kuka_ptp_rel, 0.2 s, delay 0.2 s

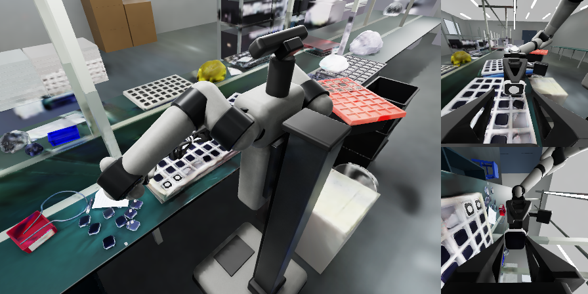R joints -16 46 -44 -110 -68 -47 16, 333 47 202, 0 100 -5, 0 5 100, 37. L joints -27 67 -63 -102 51 -41 -56, 336 78 208, 1 -100 0, -100 -1 0, 67. Camera -308 476 791, 56 -52 -64, -68 -73 0

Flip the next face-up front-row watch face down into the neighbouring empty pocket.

R: PTP_REL {A1 1.37, A2 -0.95, A3 0.75, A4 0.18, A5 -0.44, A6 -0.63, A7 0.57}
R: GRIP(0.0)
L: PTP_REL {A1 -0.09, A2 -0.40, A3 -0.08, A4 -0.24, A5 -0.39, A6 0.45, A7 0.61}
L: GRIP(68.1)
